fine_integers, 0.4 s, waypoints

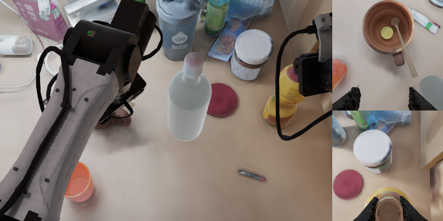R 388 -273 204, 65 9 -75, 10 -99 -4, 24. L 361 98 194, 21 17 -96, 58 -81 -1, 49. Camera 60 30 828, 39 -5 -92, -12 -99 0
38768,-27267,20392,-28766,-1219,-10781,2430,36129,9811,19425,-28782,-9242,-3836,4873

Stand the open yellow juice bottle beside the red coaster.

41353,-27659,22408,-28393,-1470,-12238,0,36129,9811,19425,-28782,-9242,-3836,5008
